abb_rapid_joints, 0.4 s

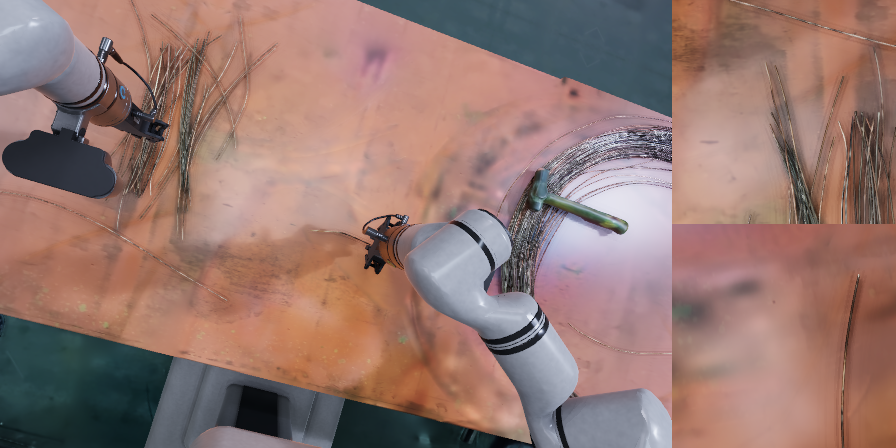R joints 57 113 -118 -66 -134 -90 330, 328 -83 39, 0 0 -100, -99 15 0, 13. L joints -55 -72 140 60 91 72 -24, 383 299 92, 0 0 -100, -1 100 0, 13. Camera 295 80 709, 7 -14 -99, 28 -95 15
T_ROB_R: MoveAbsJ [56.8,113.2,-117.7,-66.0,-133.5,-90.1,330.2], vmax, fine, tool0;
T_ROB_R: g_MoveTo 12.8;
T_ROB_L: MoveAbsJ [-54.7,-72.3,140.3,60.1,91.0,72.4,-23.5], vmax, fine, tool0;
T_ROB_L: g_MoveTo 12.8;

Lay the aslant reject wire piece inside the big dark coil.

T_ROB_R: MoveAbsJ [55.8,115.0,-119.0,-61.8,-134.8,-86.1,328.4], vmax, fine, tool0;
T_ROB_R: g_MoveTo 13.2;
T_ROB_L: g_MoveTo 13.0;
